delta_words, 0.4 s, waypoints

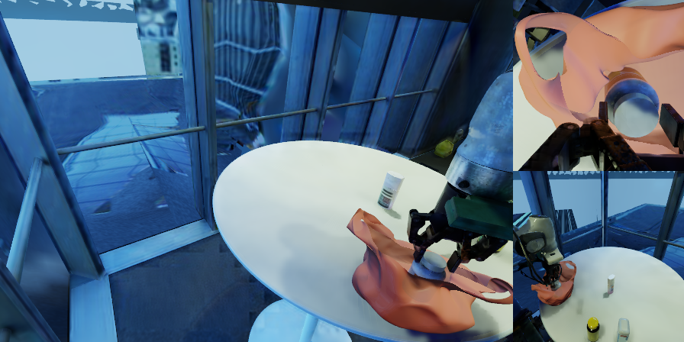R 360 363 326, 0 100 -1, -94 1 35, 53. Camera 459, 3 50 87, 100 -6 0

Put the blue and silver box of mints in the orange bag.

R right 11 up 43 away 9 ccw 1 open 18
